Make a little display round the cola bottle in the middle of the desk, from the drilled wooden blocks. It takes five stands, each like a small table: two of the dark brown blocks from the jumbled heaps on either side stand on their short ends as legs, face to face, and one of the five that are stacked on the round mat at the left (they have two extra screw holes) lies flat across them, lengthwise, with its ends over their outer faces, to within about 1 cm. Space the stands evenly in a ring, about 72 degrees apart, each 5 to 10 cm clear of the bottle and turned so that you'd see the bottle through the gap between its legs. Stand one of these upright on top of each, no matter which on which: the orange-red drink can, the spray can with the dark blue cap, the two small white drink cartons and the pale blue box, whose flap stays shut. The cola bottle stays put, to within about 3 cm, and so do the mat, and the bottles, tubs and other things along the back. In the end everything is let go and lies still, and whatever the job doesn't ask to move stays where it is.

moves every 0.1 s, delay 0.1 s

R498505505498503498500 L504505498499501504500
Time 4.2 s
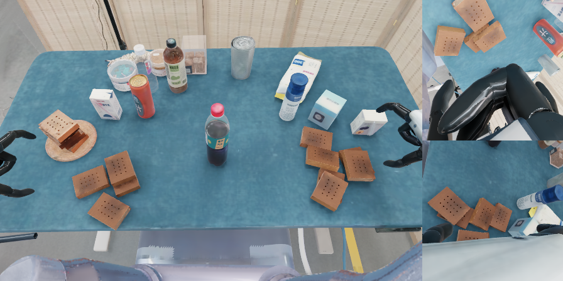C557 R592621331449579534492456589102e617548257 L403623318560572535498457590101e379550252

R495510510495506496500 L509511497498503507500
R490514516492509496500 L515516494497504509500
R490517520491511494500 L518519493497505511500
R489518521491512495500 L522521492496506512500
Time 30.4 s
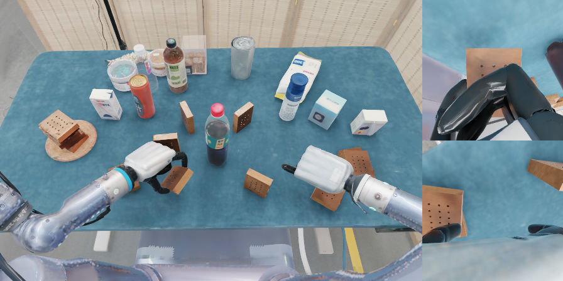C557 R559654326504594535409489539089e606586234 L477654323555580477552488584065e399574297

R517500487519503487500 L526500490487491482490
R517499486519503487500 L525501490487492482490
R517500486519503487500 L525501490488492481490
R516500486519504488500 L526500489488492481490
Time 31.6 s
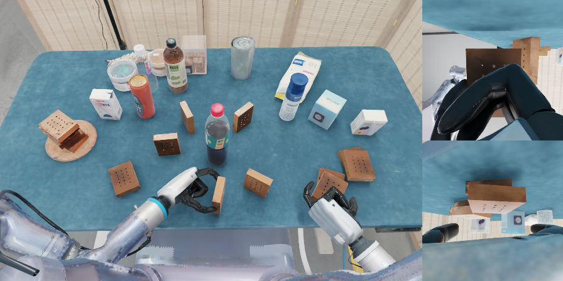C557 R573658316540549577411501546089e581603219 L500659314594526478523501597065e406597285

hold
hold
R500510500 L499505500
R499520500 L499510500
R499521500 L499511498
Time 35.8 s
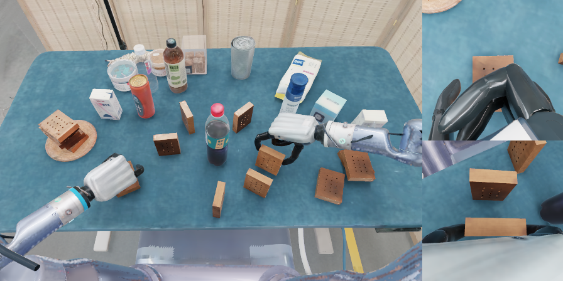C557 R538654341465586464415486551065e605576283 L435663332478587545591501542086e390575283

hold
hold
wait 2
R500504501 L501510500
R501509501 L502520500
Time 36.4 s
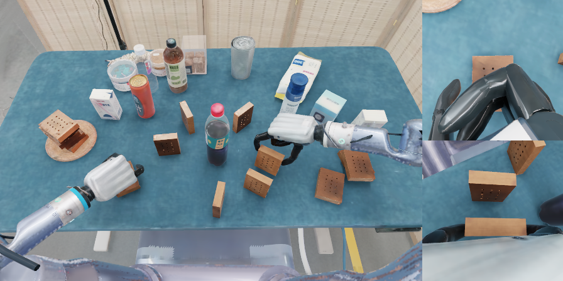C557 R538654341465586464415486551065e605576283 L435663332478587545591501542086e390576283

R500510500 L503522499
R499508499 L503518499
R499506499 L502513499
R499506499 L502509499
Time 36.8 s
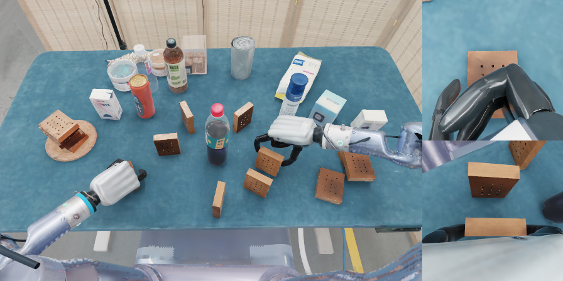C557 R538658342465586464415486551065e604578283 L435672332478587545591501542086e393583282

R499504499500500500535 L502505500501500499460
R498502499500500500535 L501502499501500500460
R499501498499500500524 L501500499500500500460
R500501499499500500506 L501500499499501499460
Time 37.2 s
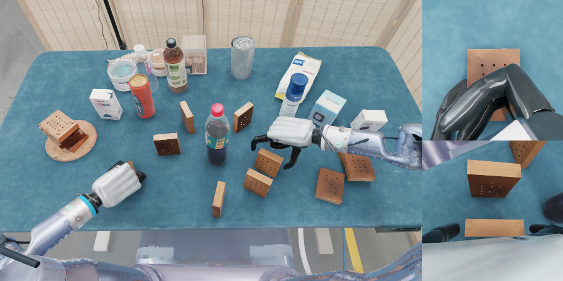C557 R538659341465586464415486551089e603579283 L436673332478586545590501543065e393585281

L500500500500501500460
L500500500500501501460
hold
R501491499501500500500 L503490500499499499490
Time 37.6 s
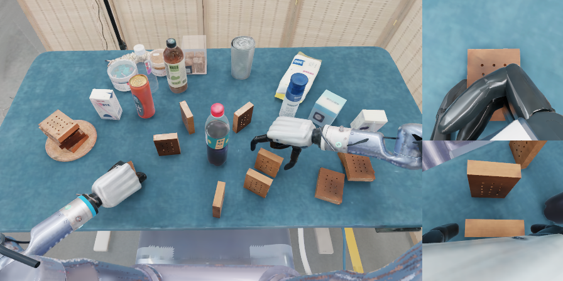C557 R538659341465586464415487551089e604579283 L436673332478587545591501542065e393584281

R502481499502500499500 L504480500498498498490
R509477500508499497500 L514476499494494492490
R515478499513499495500 L522477497489490488490
R522485494515499493500 L529482495486488485490
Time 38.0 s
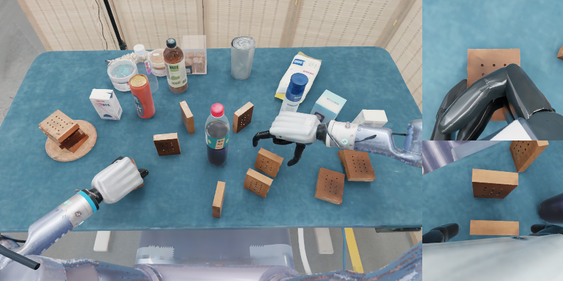C557 R539651341468590471413485548089e608574279 L440666330483591537588497548065e391579283

R526490491517498492500 L529487496485487484490
R529495487518499491500 L529491495485487483490
R530497485518499491500 L529491495485487483490
R529500484517500490500 L528492494485488482490
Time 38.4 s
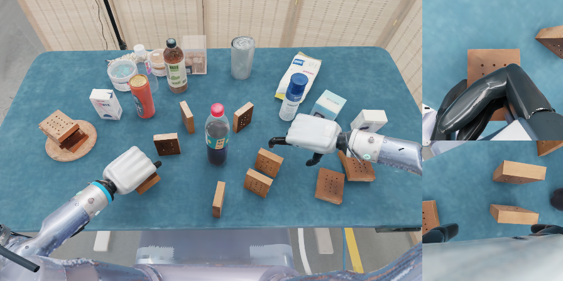C557 R552647336482598499410484540089e614572263 L454660328504599512573489567065e391576284

R528502485517500490500e501510455 L529492494485488482490
R525504485517500491500e497514456 L526493494485489482490
R523506486518500490500 L527493493485489481490
R519508485517500490500 L524495494485490482490
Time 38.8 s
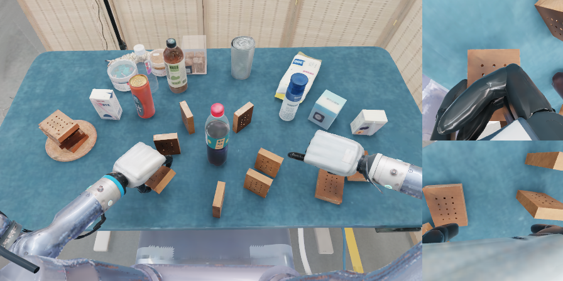C557 R562648331495597522407487536089e614575248 L464657326527596496559487580065e391577285

R519509485517501490500 L524495493485490480490
R519511485517502490500 L521496493486490480490
R518512484516502490500 L520496492486491480490
R517513485516501490500 L520497492487491480490
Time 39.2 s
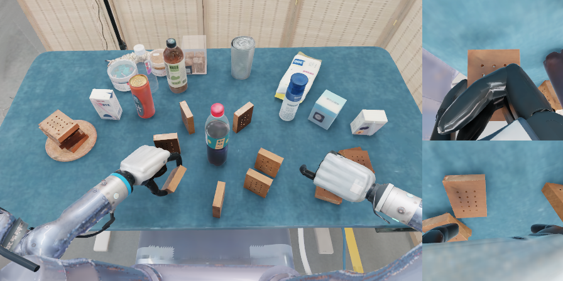C557 R571653325513586550406494534089e607583233 L474655322559578481541491591065e391579283

R516513486516502490500 L519498491488490481490
R512514488512502492500 L519499490488491482490
R509516490509501494500 L518501490489492483490
R506515495506501497500 L513508493493494489490
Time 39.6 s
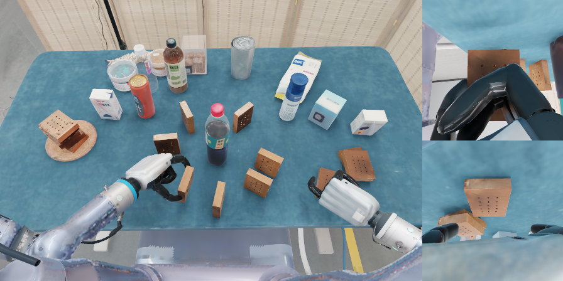C557 R576658320523573564406500534089e601590227 L481654319578558479528498596065e392583279

R501514497502501499500 L509515495496496493490
R499506501 L505510497498498496490
L503503497
L502499499
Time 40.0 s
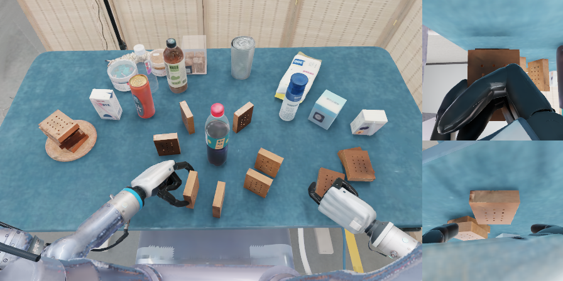C557 R577662319526571566406501535089e598595228 L483658318584550480523501597065e394589276

hold
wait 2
R500510500 L501505499
R500520499 L501510498
R499520499 L500511498
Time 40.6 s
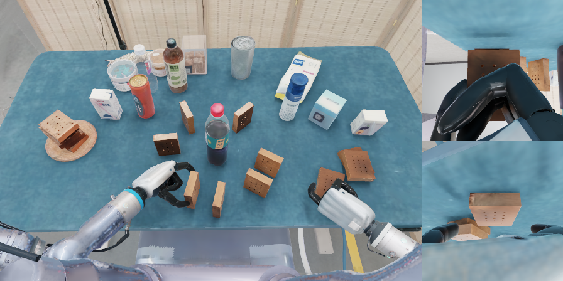C557 R577666319526570566407501536089e597597231 L484660317585550480522500597065e394590275

R498516500 L501509498
R499512501 L500507499
R499509501 L500506499
R500504501501500501460 L500504500500500500531
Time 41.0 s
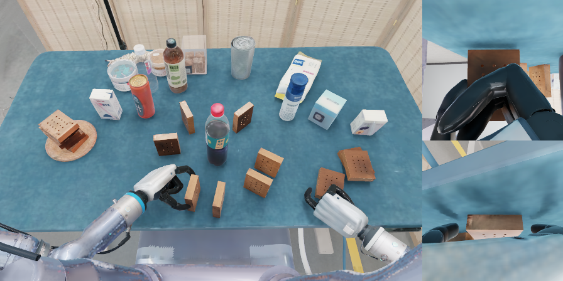C557 R577672319526570566406501535090e595601235 L484663317585550480522500597065e395591275

R500501500501500501460 L501502499500500500531
R500499500500500500460 L500500499500500500521
R500499501500500500460 L499501500500500500505
R501500500500500500460
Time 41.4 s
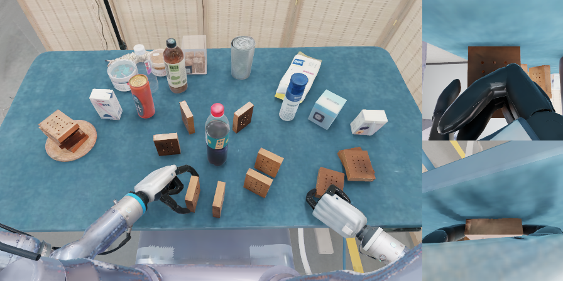C557 R577672319525570567406500535065e594602236 L484663317585549480522500597086e395592275

R501500499500500500460
hold
R499492501 L497493500
R498486502 L494485501500499502500
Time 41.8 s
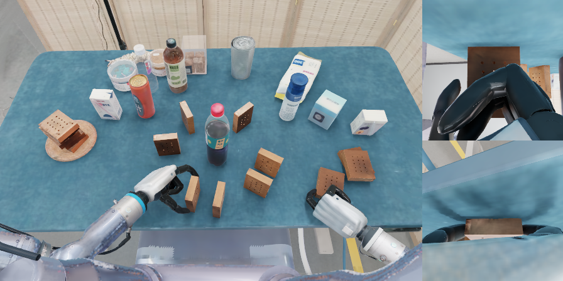C557 R576671319525570567406500535065e595601235 L484663317585549480523500597086e394591275

R493479506498501502490 L481485505499496505500
R488475510496502503490 L469489509498492506500
R481469518496504505490 L458497514497490509500
R477468522494505507490 L455500517496489510500
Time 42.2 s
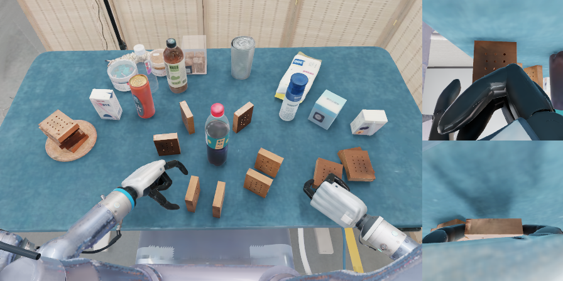C557 R572662323523573564407497537065e597596230 L475659318582556484516504599086e391585275

R470467528492506509490 L455499522497487511500
R467468532491507510490 L458496525497487511500
R466470535490508510490 L462493526497488510500
R467473535490508510490 L464491527497488511500
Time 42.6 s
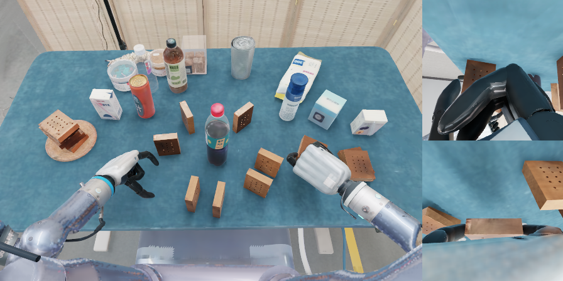C557 R557646337516585550413487548065e601592232 L455658328572569495496511599086e388577278

R467477535489508511490 L468489527497488511500
R466479536488508512490 L470487526497489510500
R464479539487509512490 L469487524497489510500
R461479540486510513490 L468486523497488511500
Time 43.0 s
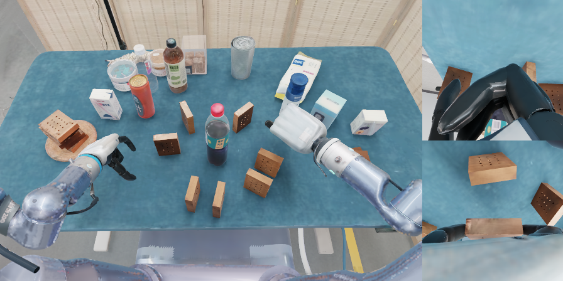C557 R542637352505594532423483561065e603593251 L442654338561580502478514596086e390571287

R457479541485509514490 L468485521496488511513
R455479542485508515490e484489579 L468485521496488511513
R455483543484508516490e479480577 L465484522497487512507
R459487545484507513490 L464483522496486513500
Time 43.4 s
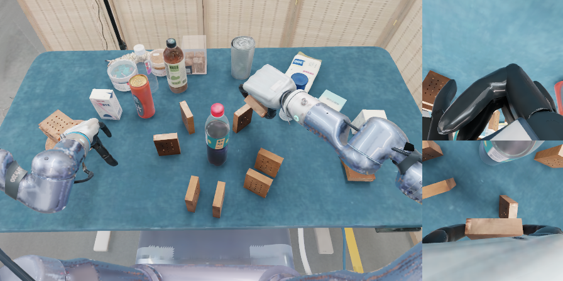C557 R523630369484598510436482575065e597591279 L428649346545589506459515590096e394563295

R462497541482507515490 L463483522496486513500e517480521
R463502538482506517490 L463483523496486512500
R467511531483505517490 L463484522495486512500
R469516525484505517490 L463484522496486512500
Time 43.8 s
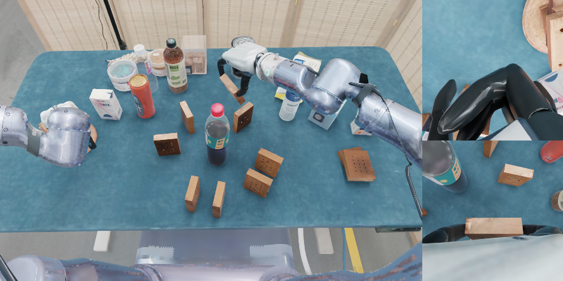C557 R509631385462592487447490584065e584583299 L411643354526596506439512578096e401558303

R473527514484507517490 L466487521496487511500
R474533506485508518490 L468491519496488511500
R480535498488507514490e475500510 L474495517496490509500
R486529497492505510490e479501507 L476498514497491508500
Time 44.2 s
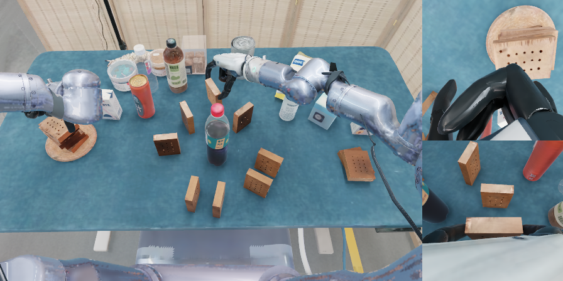C557 R499644388438574474460499591065e574580306 L396639362508600502425505566096e408557308

R493522498498501502490 L483503511498493505500
R496515498498501501490 L488506508498495504500
R498508500e493499502 L494510506499497502500
R500507501 L498513504499499501500
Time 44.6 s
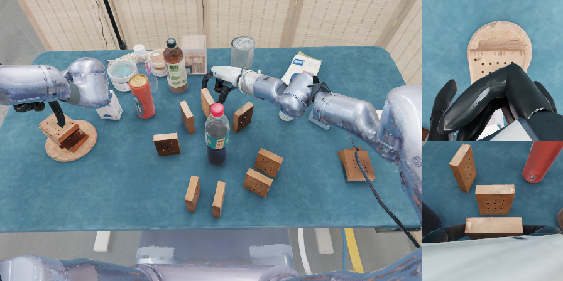C557 R497652387436572472461500592065e569581307 L389640365502600500419501559096e413560311

R498503500 L500508502
L502502502
L501500502
L501500501
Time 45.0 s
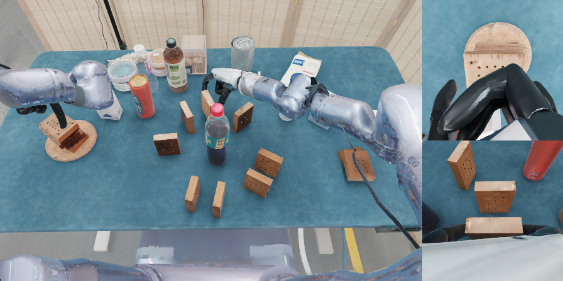C557 R497653387436572472460500592065e568581308 L389642366501600499419502559096e414563312

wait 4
R500504499 L501510501
R500508498 L501519501
R500510498 L502522500
R501509499 L501519499
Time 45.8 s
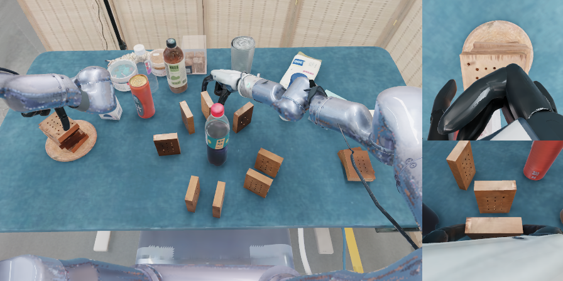C557 R497655387436571472461500592065e566582307 L389648366501600500419501559096e416566312

R501506500 L500514498
R500505500 L499511498
R500503500500500501535 L499506499500499500460
R500502499500500501535 L499502499500499500460
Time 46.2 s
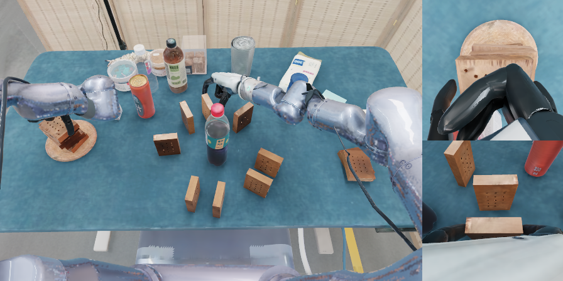C557 R497657387435571472461500592065e565582308 L389652366501600500419501559091e418569312

R500501499500500500524 L500501500500500500460
R501501499500500499506 L500501500500500500460
R502502499 L500501500500500500460
R502502500
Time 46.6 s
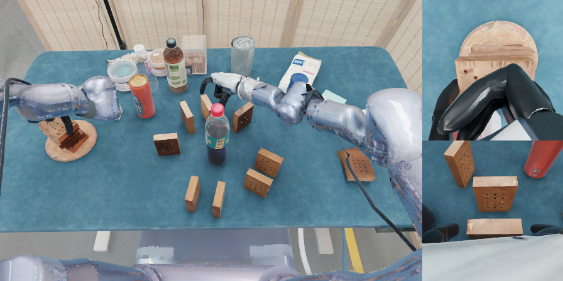C557 R496656387435571472461500592089e565583307 L389652366501600500419501559086e418569312

R502502500
R501493500 L504490500500502500490
R502485499501499499500 L507479500500504500490
R513479498503498498500 L517473501501511500490
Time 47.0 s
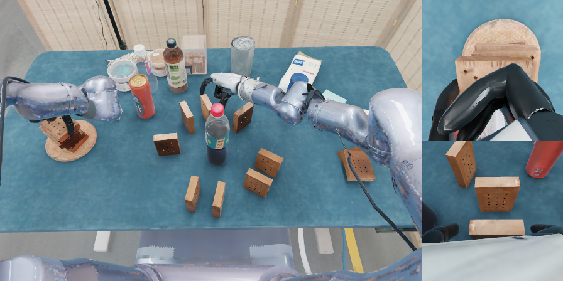C557 R497655386436572472460500592089e567583307 L391650366502600499421502561086e417568312

R522478495505497496500 L527473502501517500490
R536482490508495492500 L535479501500522501490
R544486486510492490500 L536481502500523501490
R551494484510491489500e541482483 L540485502500525501490
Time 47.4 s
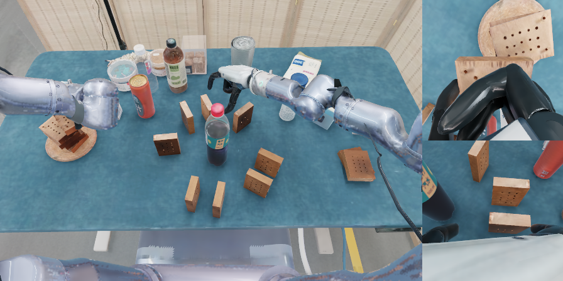C557 R506647383444579475452495588089e581581302 L404642366502600498439503580086e412559311

R550498481510491489500 L541485504500526501490
R548501479510491488500 L542487504500525500490
R547502478510491489500 L542486505501525500490
R547503478510491489500 L542488504501526500490
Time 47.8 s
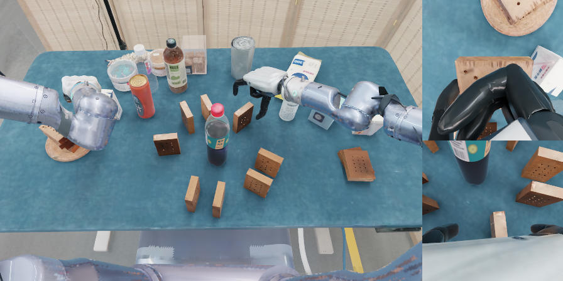C557 R526646375461590481440490579089e596575294 L422638366501600497472504596086e411553310

R548504477509492489500 L543489504501526500490
R546504476510493490500 L542490505501525501490
R546504476511493489500e522502462 L542491506501526501490
R546504475511493489507e519504460 L542493507500526500490
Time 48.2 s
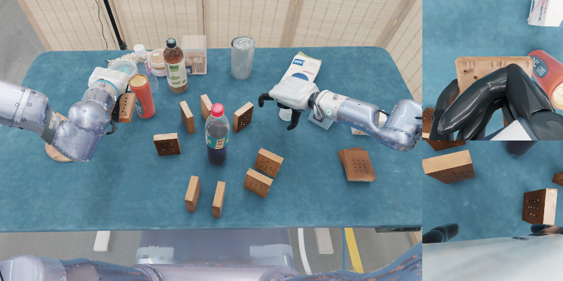C557 R545647366477597492430489570089e607572282 L440635367500600496509504600086e410549310

R547504477513493488507 L542495508500525500490
R545505475512494489500 L540498510501525500490
R544504474511494489500 L540500512501526500490
R545504474512495488500 L537503514501526500490
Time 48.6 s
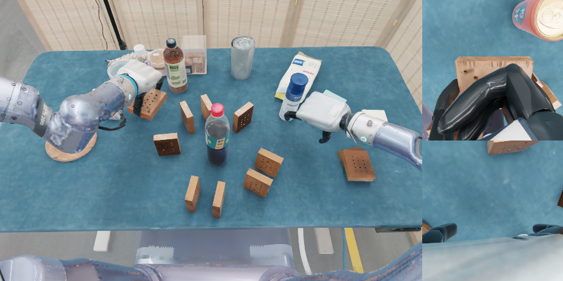C557 R566649355496599510420490559093e613573265 L460634371499600496549504587086e409547309

R545505474512495488500 L537505516501526500490
R544507472511495489500 L537507515501524499490
R542506472512495489500 L536508513501523499490
R541507472512495489500e494514470 L532509512501521500490
